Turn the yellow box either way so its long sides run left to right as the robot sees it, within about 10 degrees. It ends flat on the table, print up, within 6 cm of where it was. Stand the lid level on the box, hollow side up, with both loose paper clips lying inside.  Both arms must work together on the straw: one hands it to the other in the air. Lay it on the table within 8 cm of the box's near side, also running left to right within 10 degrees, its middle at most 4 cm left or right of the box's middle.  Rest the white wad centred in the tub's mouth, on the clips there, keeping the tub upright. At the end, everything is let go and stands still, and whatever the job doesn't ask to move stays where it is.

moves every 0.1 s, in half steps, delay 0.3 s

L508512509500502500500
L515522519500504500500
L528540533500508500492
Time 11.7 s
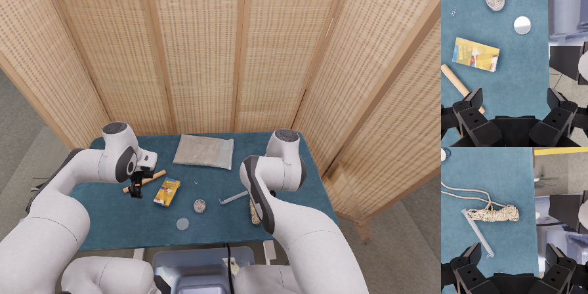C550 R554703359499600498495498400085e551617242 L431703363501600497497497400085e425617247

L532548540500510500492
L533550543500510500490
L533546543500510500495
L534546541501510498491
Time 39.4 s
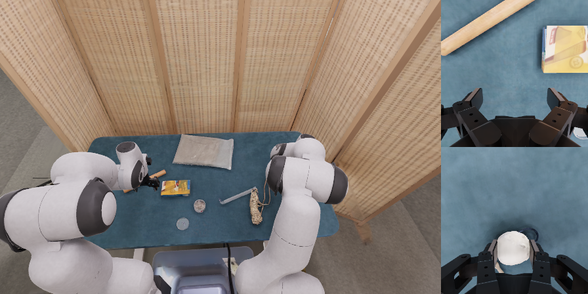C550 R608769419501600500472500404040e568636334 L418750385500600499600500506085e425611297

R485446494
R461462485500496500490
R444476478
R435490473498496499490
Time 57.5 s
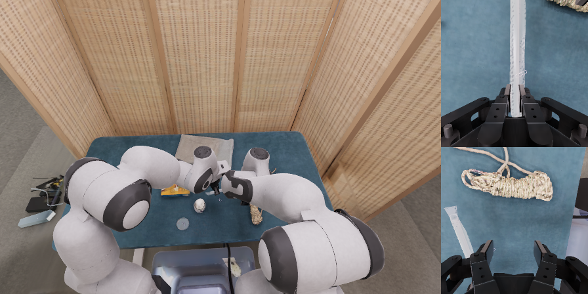C550 R533741373490600499507500400054e552610279 L503752387516599505527500404010e442617311

R452504515 L455494477501512498490
R464502510 L466496482500510500490
R476502510 L475498485500508500490
R486502506499502502500 L479496488498506499490
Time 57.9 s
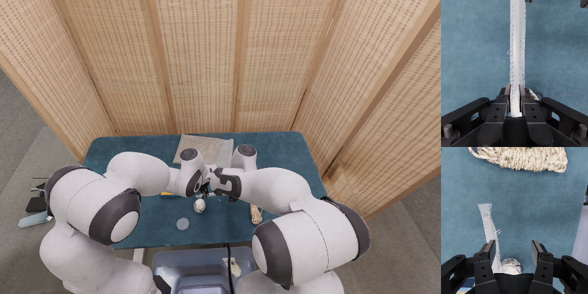C550 R520741376488599499507500400048e550610284 L491750382517599503516500401010e438614303

R492502506 L480496490498506499490
R491502504 L483496493
R491502504 L488498492500504500490
R491502502 L490500493
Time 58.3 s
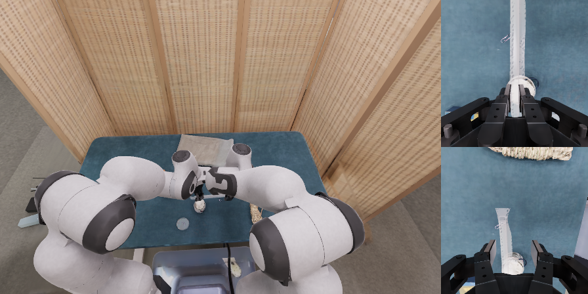C550 R516741378487599499506500400047e549610286 L485750379517598502511500401010e437613299

R495502503 L489498495
R497504503 L489498495500504500490
R497504503 L490498493
R497502503 L495498496
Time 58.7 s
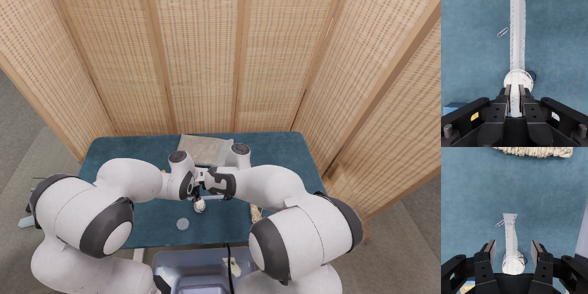C550 R515741378487599499506500400047e548610287 L483749377517598501508500400010e436612297

hold
hold
hold
hold
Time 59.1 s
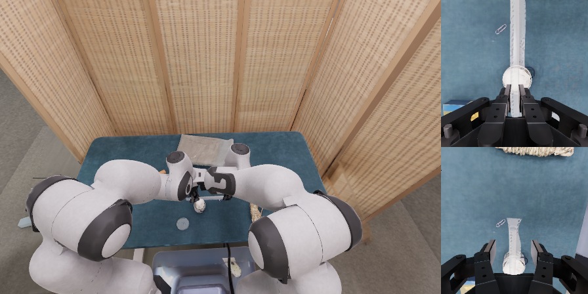C550 R515741378487599499506500400047e548611287 L481749376517598501507500400010e436612296

hold
hold
R492512498
R487522496
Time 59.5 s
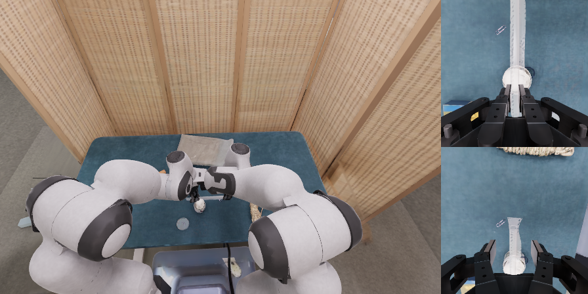C550 R515741378487599499506500400047e548611287 L481749376517598501507500400010e436612296

R488520499
R492516500
R496512501
R494518500
R494520500
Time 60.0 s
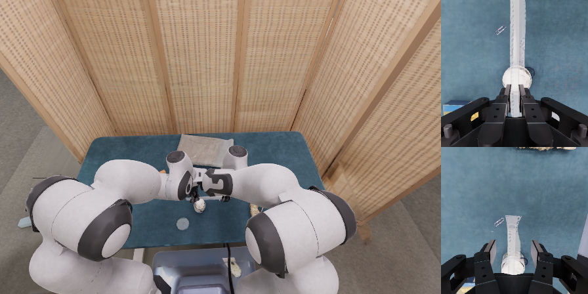C550 R513745378487599499507499400047e547611290 L481749376517598501507500400010e436612296

R496512501
R496510499
R496512499
R496514499
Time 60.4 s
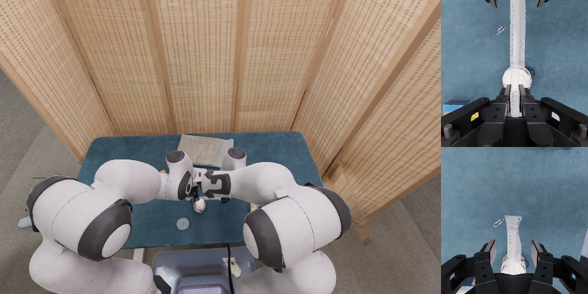C550 R512748378487599499506499400047e546612293 L481749377517598501507500400010e436612296

R498508501500500500460
R499500502499500502460
R499498502499500502460
R500500500500500500466
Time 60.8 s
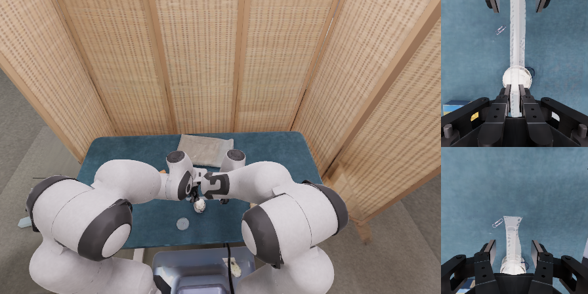C550 R511750377487599499506499400045e545612294 L481749377517598501507500400010e436612296

R500500500501500498476
R500500500500500500486
R501500498500498500490
R501500498500498500490
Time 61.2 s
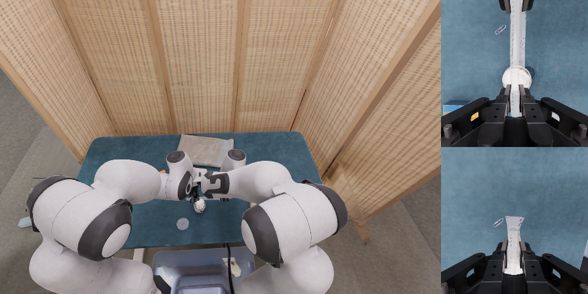C550 R511750378486599499506499400012e545612294 L481749376517599501506500400010e436612296

R501500498500500500490
hold
hold
hold
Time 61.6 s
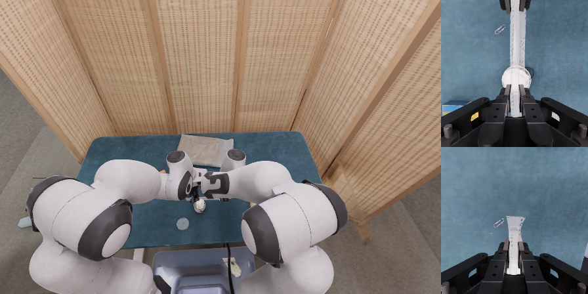C550 R511750378486599499506500400010e545612295 L481749376517599501507500400010e436612296

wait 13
L500500500500500500534
L500500500500500500534
L500500500500500500532
L501500498500500500523
R501498504 L491488495498500499514
L483474495498500499505
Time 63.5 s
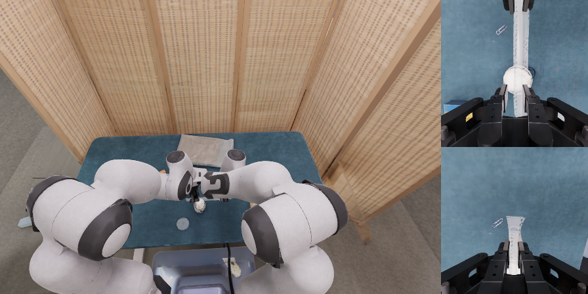C550 R511750377486599498507499400010e545612294 L481749377517598502507500400025e436612296

R482500503 L459470492499500502500
R464502502 L443476488
R439504503 L432496485499500504500
R430508503 L433502487499500504500
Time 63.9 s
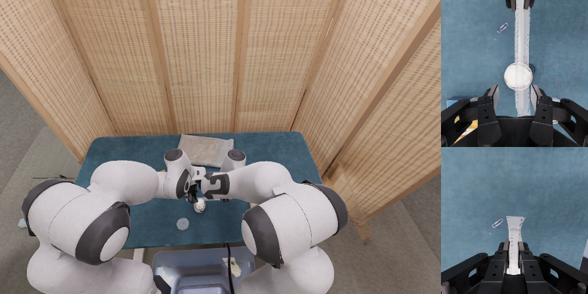C550 R511750377486599499506500400010e545612294 L479746377517598501507500400044e435611293

R430506505 L435506488
R432506505 L433504487499502504500
R432504505 L431504486499502504500
R430506505 L435502488498500506500
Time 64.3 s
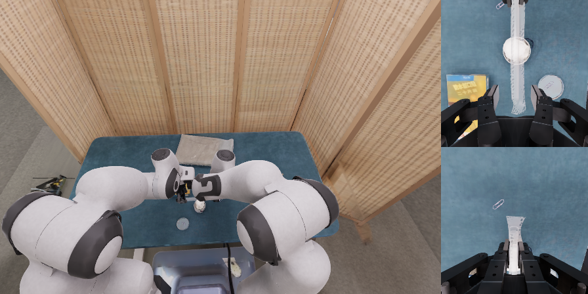C550 R499751378486599499506500400010e542613297 L465745375515599501507500400044e433610286

R430506505 L435504488
R430506505 L433504487501500504500
R430508505 L433504487501500504500
R430508505 L433504487
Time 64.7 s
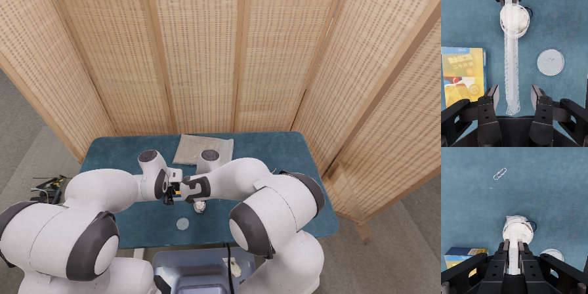C550 R485751378486599499506500400010e538615301 L451746373512599500507500400044e432610283

R434516506 L435504488499502504500
R436522505 L432504489
R455538504 L435504488499500504500
R472548504 L435502488501500504500
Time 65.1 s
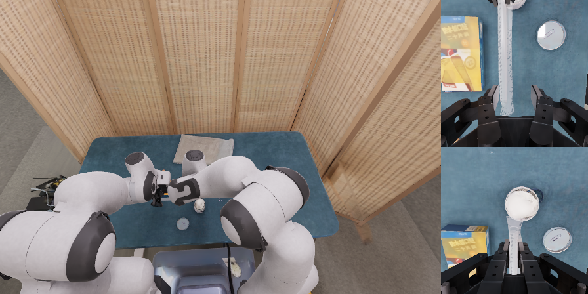C550 R470753378486599499506500400010e532618306 L437747371509600501507500400044e430610281

R491552504 L433504487500500506500
R494546505 L435504488
R498542501 L435506488499500504500
R498542501 L434506489
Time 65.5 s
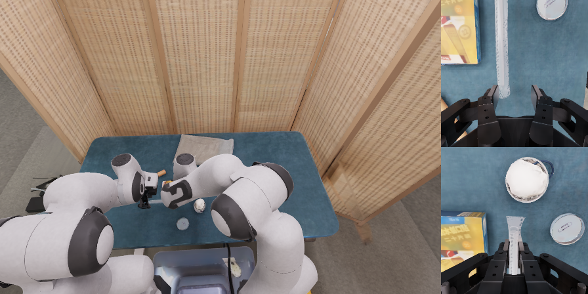C550 R462761379486599498506499400010e527623312 L423748369506600501507500400044e429610281

R499536502 L438506491499502504500
R497524503 L446504493499502504500
R497510503 L460504495
R499504502 L470504496
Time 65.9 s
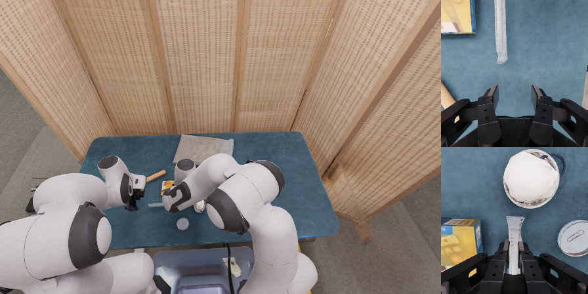C550 R462769378486599499506499400010e524626317 L409749367503600500507500400044e427610281

R499504502 L474504497499500502500
R499504502 L476502497
L482502497
L487502496
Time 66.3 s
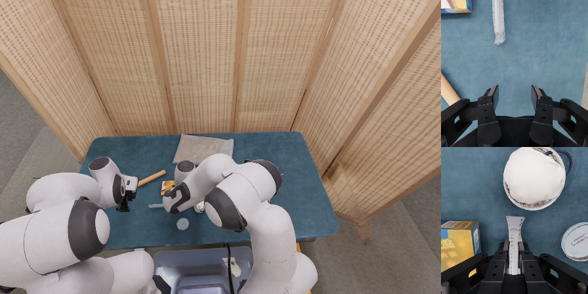C550 R462771379486599499506499400010e523628319 L401749366502600500506500400044e426610282

L488502499
L488502499
L488502499499500502500
L488502499
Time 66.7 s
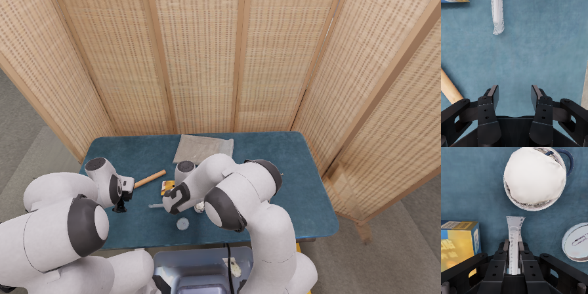C550 R462772379486599499506500400010e523628319 L397749365501600500507500400044e425610283

L492502498
L498502499
hold
hold
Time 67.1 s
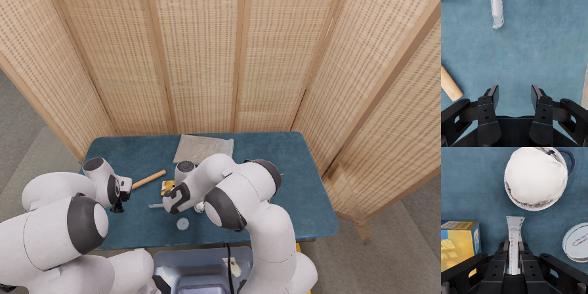C550 R462772379486599499506500400010e523628319 L395750365500600500507500400044e425610284

hold
R500500500500500500517
R500500500500500500517
R500500500500500500517
R500500500500500500508
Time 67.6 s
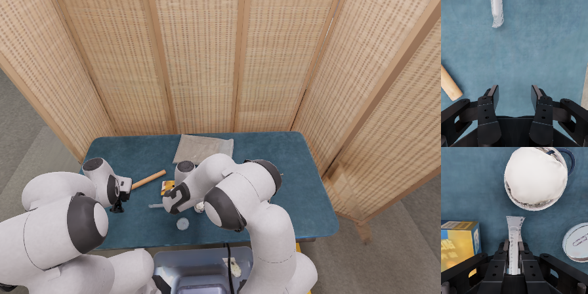C550 R462772379486599499506500400010e523628319 L395750365500600500507500400044e425610284

hold
hold
hold
hold
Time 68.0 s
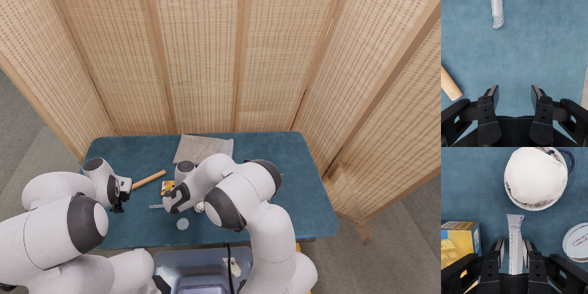C550 R462772379486599499506500400027e523628319 L395750365500600500507500400044e425610284

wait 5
R500484500
R500470500
R506446500498502499500
R513436498498506499500
R527438501499514498500
R535444502499520496500
R547460503497526495500
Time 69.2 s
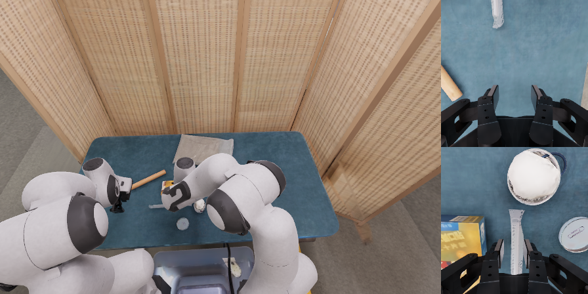C550 R462765380486599499505500400027e525625315 L395750365500600500506500400044e425610284

R555470505497528495500
R563486506497530495494
R564494508497530495494
R565498506497528495495
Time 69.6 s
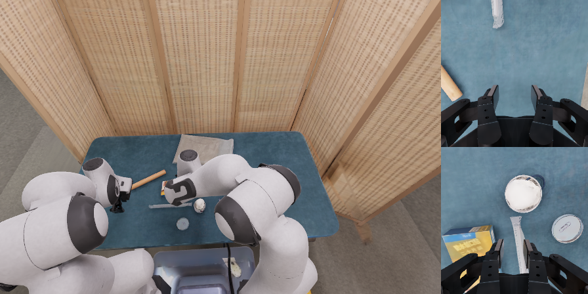C550 R469754381489599500488499401027e530619308 L395750365500600500507500400044e425610284

R566496509499528496500
R566498509499530496500
R564500508497530495500
R560512507498530493500
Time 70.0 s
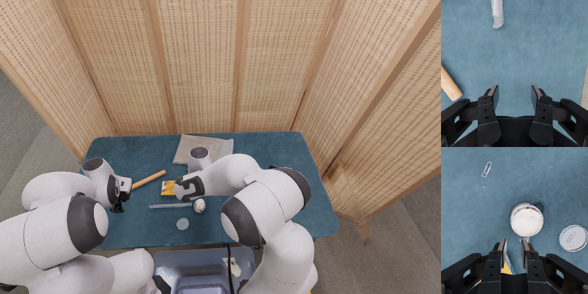C550 R482753383492600500466498406021e534617306 L395750365500600500507500400044e425610284

R560520507498530493500
R550530506499526496500
R538534507499522498500
R526530505499516498500
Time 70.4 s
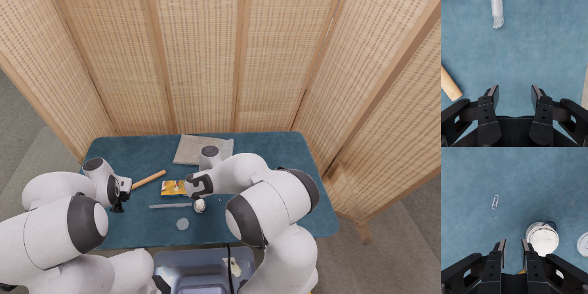C550 R496754386496600500445498416020e537617306 L395750365500600500507500400044e425610284

R518522501499512498500
R516516502501510498500
R514516502501508498500
R512514501500506500500
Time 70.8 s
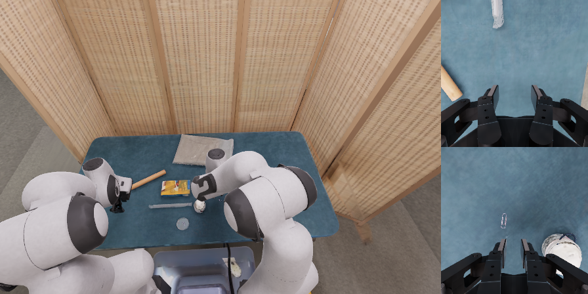C550 R503761387499600499433499426020e536618309 L395750365500600500507500400044e425610284

R510512501500506500500
R508508500
R509510498500506500500
R509512498498506499500
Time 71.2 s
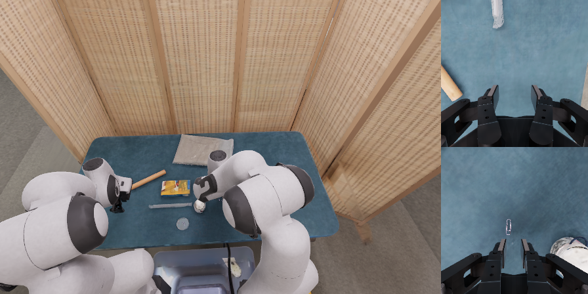C550 R506764388500600500429500430020e536619311 L395750365500600500507500400044e425610284

R508510500498504499500
R502504501
hold
hold
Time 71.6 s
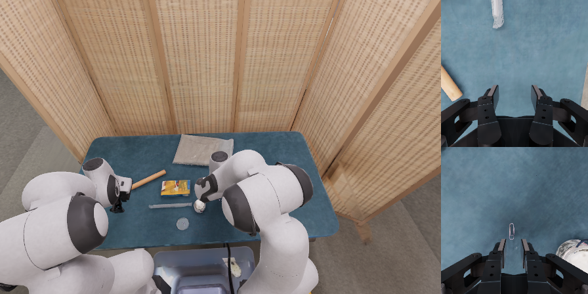C550 R508766388500600499426500432020e535620312 L395750365500600500507500400044e425610284

hold
R504504495
R506508493
R506508495
R505508497502502501500
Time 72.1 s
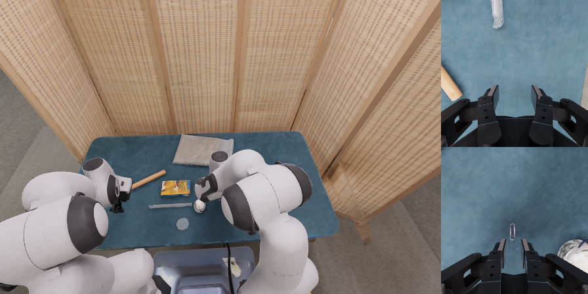C550 R508766388500600499426500433020e535620313 L395750365500600500507500400044e425610284

R505510497
R506512495
R506512495
R505512497
